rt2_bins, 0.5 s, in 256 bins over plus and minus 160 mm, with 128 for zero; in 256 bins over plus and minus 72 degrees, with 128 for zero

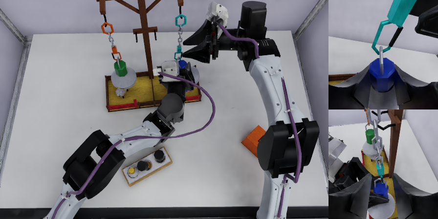R 515 -90 263, 10 99 -11, 99 -10 -2, 39. L 516 -81 164, 99 -10 11, -13 -93 34, 36. Camera 68 -35 899, 37 2 -93, 0 -100 -2

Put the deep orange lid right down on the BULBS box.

0 126 111 131 128 128 129 138 129 130 128 135 127 129 255
